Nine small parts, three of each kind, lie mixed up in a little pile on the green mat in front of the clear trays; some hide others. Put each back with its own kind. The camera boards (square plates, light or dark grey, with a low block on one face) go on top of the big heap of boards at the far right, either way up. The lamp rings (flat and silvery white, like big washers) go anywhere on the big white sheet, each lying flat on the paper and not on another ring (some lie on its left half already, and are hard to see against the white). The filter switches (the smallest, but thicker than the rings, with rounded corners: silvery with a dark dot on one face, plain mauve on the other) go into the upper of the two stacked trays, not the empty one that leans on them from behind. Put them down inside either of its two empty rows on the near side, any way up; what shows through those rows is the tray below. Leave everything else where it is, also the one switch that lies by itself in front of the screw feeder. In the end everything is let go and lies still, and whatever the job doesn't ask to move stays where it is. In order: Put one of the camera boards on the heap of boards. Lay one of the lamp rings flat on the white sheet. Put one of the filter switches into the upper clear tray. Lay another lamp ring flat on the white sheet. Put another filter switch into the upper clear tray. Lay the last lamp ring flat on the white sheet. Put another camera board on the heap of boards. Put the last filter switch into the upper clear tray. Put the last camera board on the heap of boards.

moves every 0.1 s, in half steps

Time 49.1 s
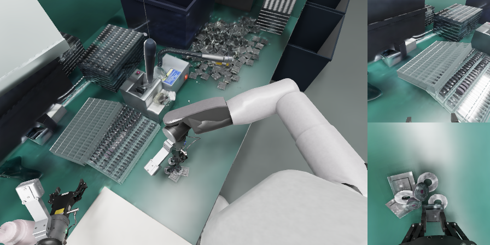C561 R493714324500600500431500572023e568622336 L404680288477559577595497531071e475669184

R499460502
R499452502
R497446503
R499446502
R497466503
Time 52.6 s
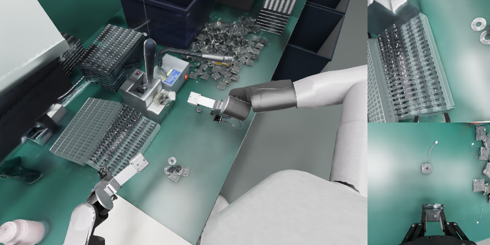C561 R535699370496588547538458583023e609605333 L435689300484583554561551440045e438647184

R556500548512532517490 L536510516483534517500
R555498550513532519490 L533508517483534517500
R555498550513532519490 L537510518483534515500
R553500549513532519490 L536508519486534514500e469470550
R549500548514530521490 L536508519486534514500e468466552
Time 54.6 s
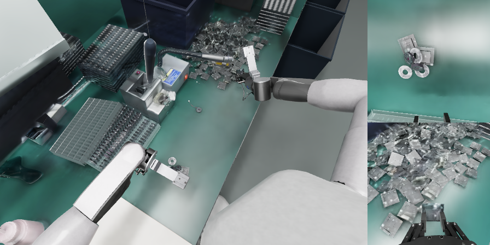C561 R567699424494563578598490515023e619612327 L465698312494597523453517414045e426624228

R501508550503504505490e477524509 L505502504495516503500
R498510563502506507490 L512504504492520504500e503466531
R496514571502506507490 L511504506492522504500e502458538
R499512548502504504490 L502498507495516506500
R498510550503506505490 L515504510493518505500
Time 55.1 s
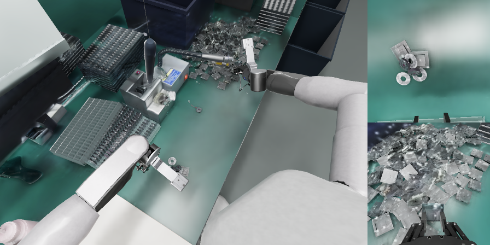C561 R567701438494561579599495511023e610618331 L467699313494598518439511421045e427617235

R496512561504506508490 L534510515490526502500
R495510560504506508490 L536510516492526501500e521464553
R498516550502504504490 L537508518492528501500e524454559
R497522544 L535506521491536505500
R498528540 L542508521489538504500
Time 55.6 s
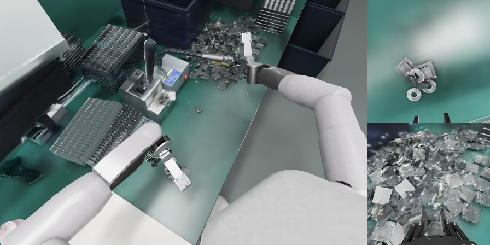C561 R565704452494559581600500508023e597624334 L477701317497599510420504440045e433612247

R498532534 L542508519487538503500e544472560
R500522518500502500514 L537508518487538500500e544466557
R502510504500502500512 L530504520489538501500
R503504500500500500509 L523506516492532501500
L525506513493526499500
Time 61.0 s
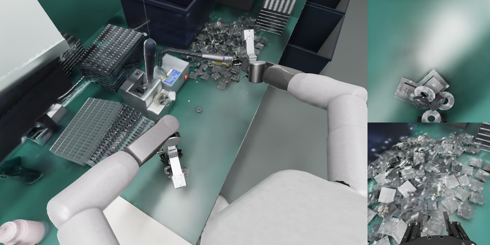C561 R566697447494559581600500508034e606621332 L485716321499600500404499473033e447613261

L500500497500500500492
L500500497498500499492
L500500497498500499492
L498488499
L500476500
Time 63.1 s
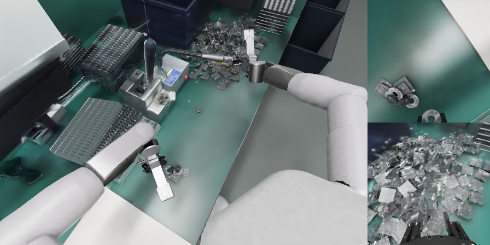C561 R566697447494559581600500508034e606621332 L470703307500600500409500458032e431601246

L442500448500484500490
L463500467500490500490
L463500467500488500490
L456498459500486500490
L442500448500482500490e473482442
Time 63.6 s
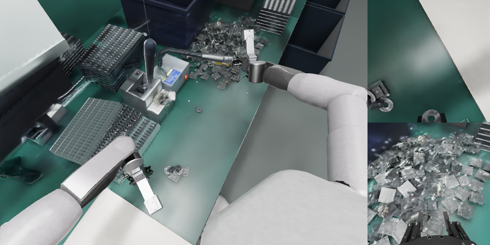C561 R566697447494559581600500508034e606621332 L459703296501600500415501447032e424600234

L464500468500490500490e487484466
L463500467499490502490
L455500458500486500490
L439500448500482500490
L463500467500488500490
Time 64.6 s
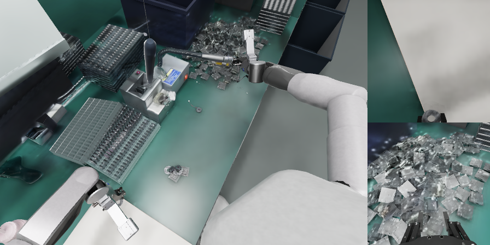C561 R566697447494559581600500508034e606621332 L437707278500600501426501432032e418598212

L473540467
L484528479
L489524488
L492524491
L496522492
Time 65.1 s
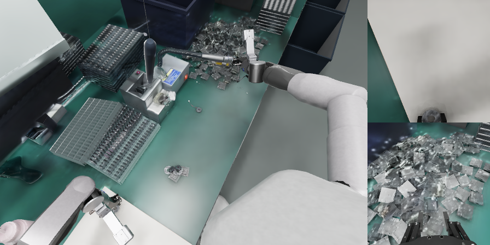C561 R566697447494559581600500508034e606621332 L434714274500600501427501432032e418601210

L498512496499500502514
L500506497499500502513
L500502500500500500510
hold
hold
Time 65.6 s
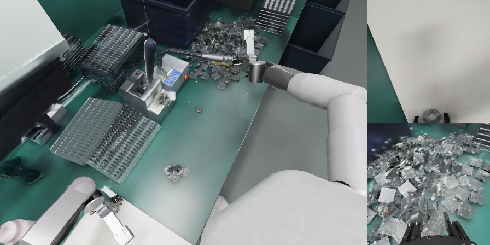C561 R566697447494559581600500508034e606621332 L434715274500600501427500432044e418601210

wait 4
L500472500
L500444500
L518436520498492496491e499486492
L538442539496484492491e502492520
L552464553496480492494
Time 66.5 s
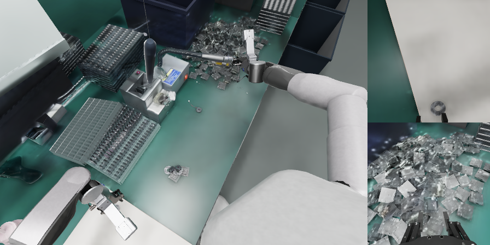C561 R566697447494559581600500508034e606621332 L439704277504600497433501426036e418599211

L551482555494478492500
L552490550492480494500
L550492549492480494500
L555492550491480492500
L552492550491480492500
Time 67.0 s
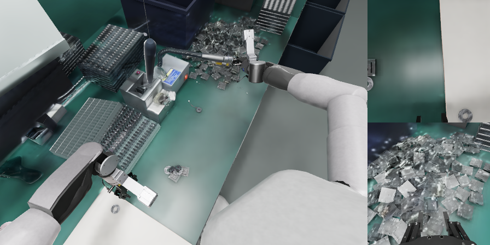C561 R566697447494559581600500508034e606621332 L452701289513599490449498414036e421600226

L555492550491480492500e525490567
L555492550491480492500e528488570
L546492548491482495500
L547494546487476494500
L555494550484470492500
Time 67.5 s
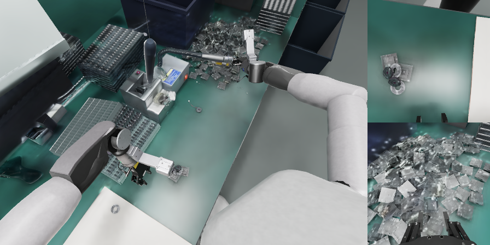C561 R566697447494559581600500508034e606621332 L466700300522596483468491406036e428600241

L536496535491482495500e527494546
L533500532494490498500e531488544
L532502534493488499500
L539504537493488496500
L536504529493490496500
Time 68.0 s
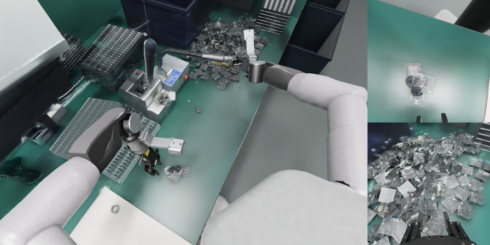C561 R566697447494559581600500508034e606621332 L475700308528594479479485403036e435601252

L522500518e524488527
L519500515498496499500e522484523
L509502515497496500500
L513504516496494499500
L514504511497496500500
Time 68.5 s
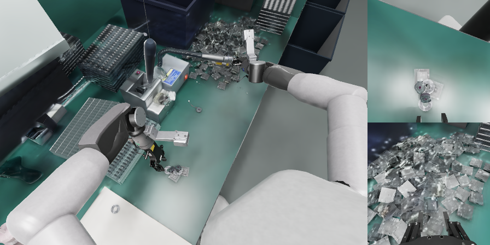C561 R566697447494559581600500508034e606621332 L479701312530593478484482403036e440601257

L514502511498496499500e517492517
L514500511e517490517
L505502509497498500500
L508500509497496500500
L509502508
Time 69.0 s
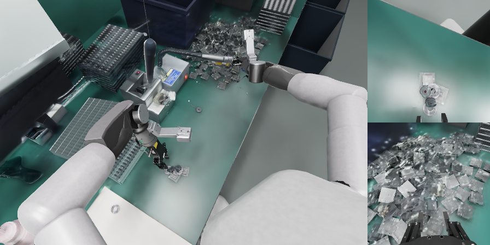C561 R566697447494559581600500508034e606620332 L481702314531592477487481403036e443601260

L507500504
hold
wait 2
R501500477495494496500 L505518494498500499500
R503500456489486491500 L509540486496498499500
R507498438486480489500 L510546482
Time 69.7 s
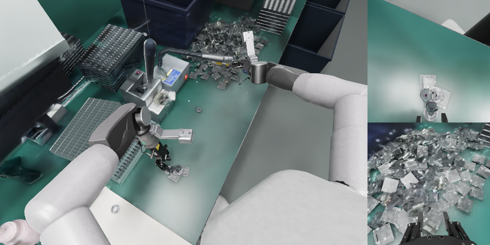C561 R566697441491563577599496514034e611618330 L483706313532592476487479403036e444603261

R507496431486478489500 L510540485
R506498443489482491500 L506528489
R504498441488480493500 L506520492
R500500430485474490500 L502514494
R504498444489480491500 L503512497
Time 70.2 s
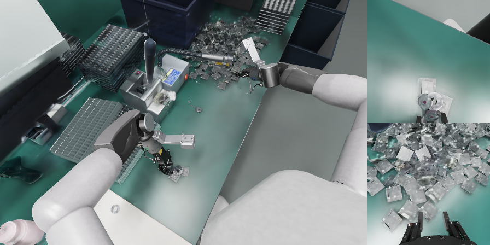C561 R567697425484573567594490534034e622611325 L485712311532592476488479403036e445607261

R499496445491480492500 L501512496
R492498431488474493500 L503512497
R494498444489478494500 L500508497
R492498447491478495500 L498504499
R482498436489472494500
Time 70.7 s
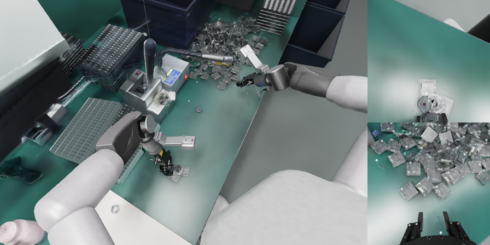C561 R565697410475580555583488554034e629607320 L485713311532592476488479403036e445608261

R486498447491480495500
R481496451493478496500 L498502499500500500480
R473498439490470497500 L500502500500500500480
R478498451491478498500 L500500500500500500486
R474496456493480496500 L500500500500500500491
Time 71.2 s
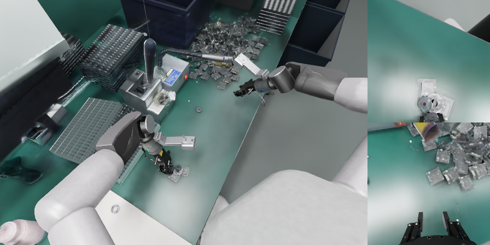C561 R560696397468584543570490571034e632605317 L485714311532592476488479403025e445608261

R465496445491472498500 L500500500500500500491
R467496455494476501500 L500500500500500500491
R467496458494478501500 L496490502
R456496449493472499500 L495482503
R459496456494476501500 L493480505
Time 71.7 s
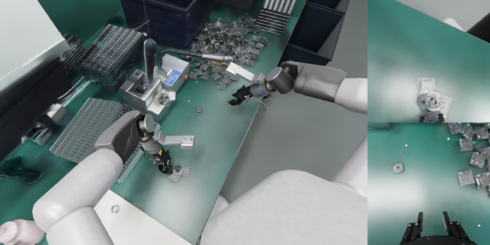C561 R551696385461587530552494585034e632605316 L484712311531592475488478403025e445607261

R459494461495478503500 L498476506
R462496464495478503500 L499472504
R465496467497482503500 L499472504
R470498473499486502500e499512502 L499478504
R480498481497490500500e499512502 L500484503
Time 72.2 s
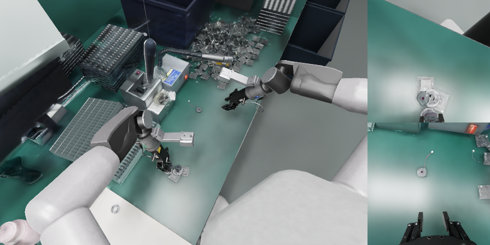C561 R543694378455587521538497592034e631606317 L484707311531592475487478403025e444603260

R486506479496490502500 L500482503
R489508478497492500500 L499480502
R487502484499494502500 L500480503
R487500487499494502500 L500484503
R490502490499494502500 L502486501
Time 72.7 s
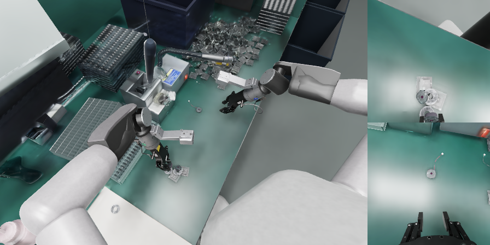C561 R540694374453587517533499595034e631606318 L483704311531592475487478403025e443601260

R490502490499494502500 L502486501
R492502488 L500486503e505484504
R492502488497494500500 L500486503e505484504
R493502489 L496490502
R497502497 L500494500
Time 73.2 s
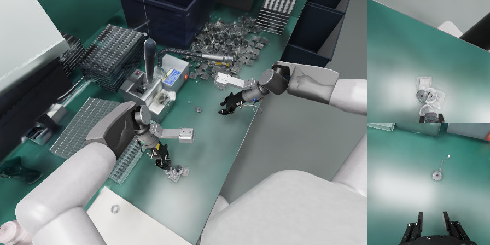C561 R539694372452586515529500596034e631607318 L483701312532592476488479403025e443598260

hold
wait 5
L475492503505508504490
L451484504512514507490
L431480506517516511490
L427480505517516511490
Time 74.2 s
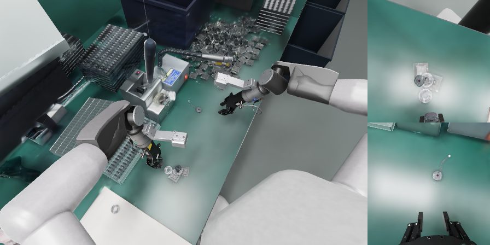C561 R539695372452587514529500596034e630607318 L475699312525595480480485403025e441595257

L435482504515516510490
L435486504514516511490
L429490504515518513490
L432492504514516511490
L436496502511514512490e477498474
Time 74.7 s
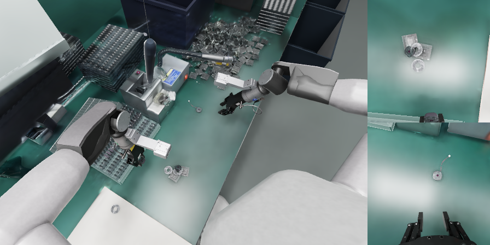C561 R539695372452587514529500596034e630607318 L456695314511599491465495406025e436588251

L441500503510514510490e479506475
L453500503509512508490
L462500502508510506490
L479500501505506504490
L480502502503504503490
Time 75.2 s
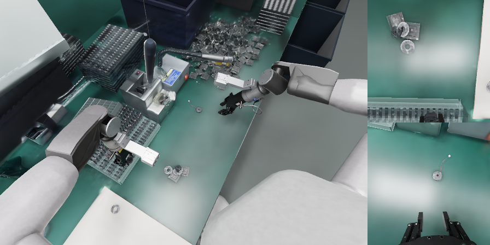C561 R539695372452587514529500596034e630607318 L446695314505600496458498409025e433588247

L480502502505506504490e489512488
L476502501505504504490e487512487
L487504500503504500490
L490502502502504501490
L487502503503502503490
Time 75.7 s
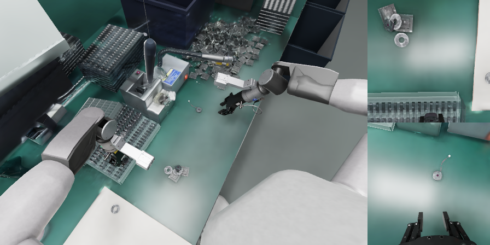C561 R539695372452587514529500596034e630607318 L442696314502600499454500411025e431590245

L486502501503504503490
L484502500502504504490
L490502502
L496500502e494510495
Le494510495
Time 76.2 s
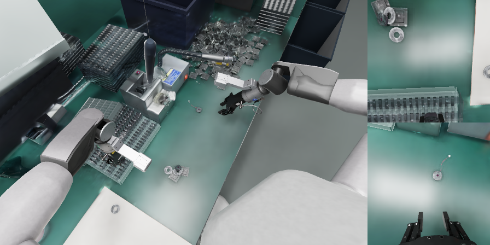C561 R539695372452587514529500596034e630607318 L439696314500600500452499412025e431590245

hold
hold
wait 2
L497508503500502497490
L495514503498504493490
L495516503497502495490
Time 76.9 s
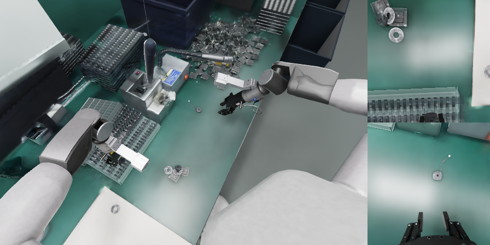C561 R539695372452587514529500596034e630607318 L438698315502600499451500413025e430592245

L497514503
L502514501
L503516500
L501516498
L501518498
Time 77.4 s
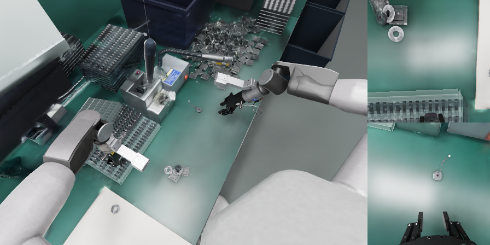C561 R539695372452587514529500596034e630607318 L439701315503600499451500413025e431595246

L498524499
L498528499
L498520496500502500514
L498508496500502500512e497512497
L500502497500500500509
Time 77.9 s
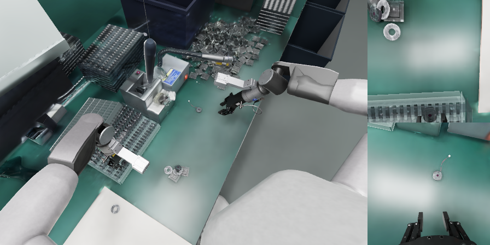C561 R539695372452587514529500596034e630607318 L438705315503600499451500413035e431597247

hold
hold
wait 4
L500474500
L500450500
L523446503502498501509
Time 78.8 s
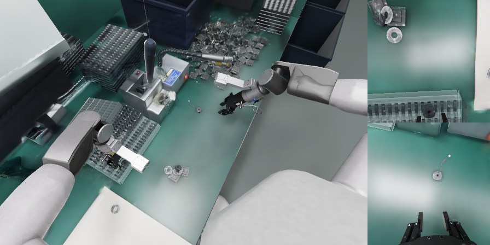C561 R539695372452587514529500596034e630607318 L439700315503600498451500413037e430595245

L551458501502496501509
L550474499500498500506
L551492498500498500500
L562506497500494503500
L573510495
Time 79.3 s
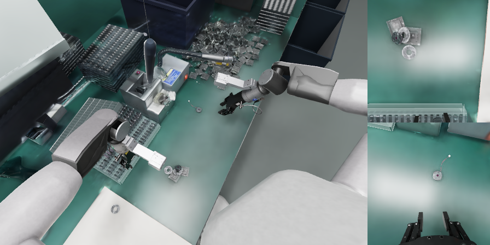C561 R539695372452587514529500596034e630607318 L452697314502600499455500410044e431592246

L573510495500496500500
L573512495502494501500
L572514494502496501500
L570514493500498500500
L565512494500496500500
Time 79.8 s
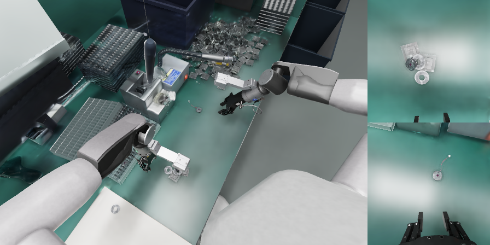C561 R539695372452587514529500596034e630607318 L469700313501600500460500408044e435592250

L558512496
L547510497500498500500
L530506498
L524506499
L521506499
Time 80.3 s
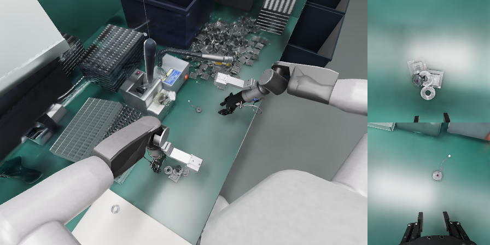C561 R539695372452587514529500596034e630607318 L477702312500600500462500408044e437594254

L523506498500498500500
L518504500
L518504500
L517504498
L517504498
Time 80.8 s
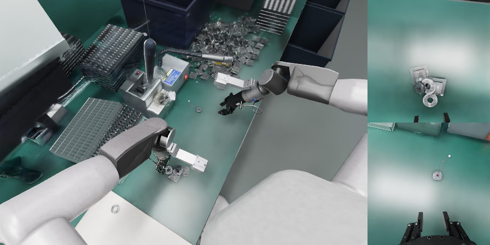C561 R539695372452587514529500596034e630607318 L481703312500600500463500407044e439595255

L516504500
L513502500
L507502501
hold
hold
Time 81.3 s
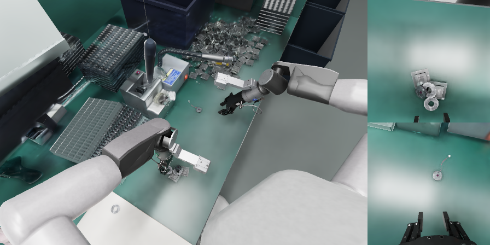C561 R539695372452587514529500596034e630607318 L483703311500600500463500407044e439596256

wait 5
L496522499
L494544498
L494556492
L495552493
L497538495
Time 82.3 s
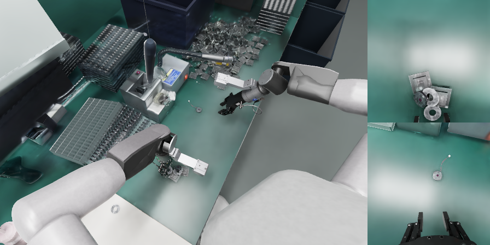C561 R539695372452587514529500596034e630607318 L482713312501600500463500407044e440601257

L498528496e498526499
L500520497e498524496
L503516497
L498508499
L496504499
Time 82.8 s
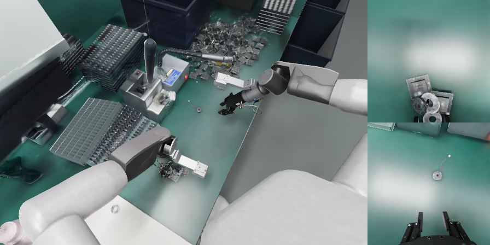C561 R539695372452587514529500596034e630607318 L482716311500600500463500407045e440605257

L496504499500498500480
L497504497500498500479
L498504499502500501485
L498504499500500500492
L498504499500500500492
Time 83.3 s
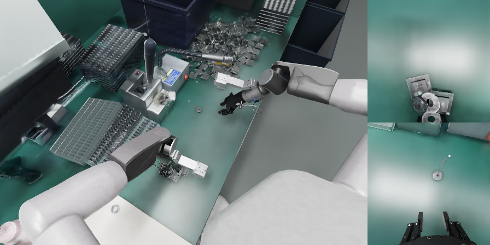C561 R539695372452587514529500596034e630607318 L482716311500600500463500407032e440605257

L498504499500500500492
L498490499
L498478499
L498462499
L497452500
L497446503
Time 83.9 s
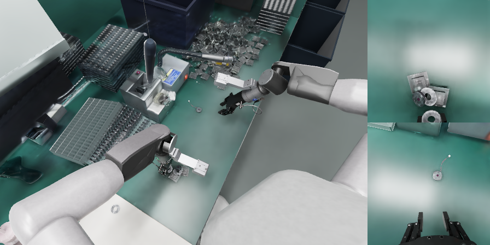C561 R539695372452587514529500596034e630607318 L482709311500600500463500407032e439601256

L497444503
L497464503
L499484502
hold
hold
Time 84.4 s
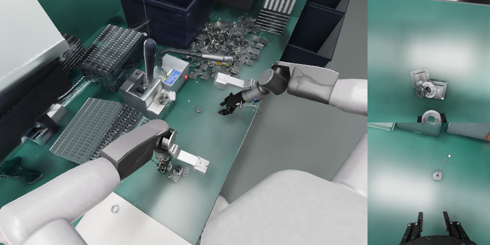C561 R539695372452587514529500596034e630607318 L482704311500600500463500407032e437597254

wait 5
L484500482
L468500461
L453500446
L452500442
L451500440
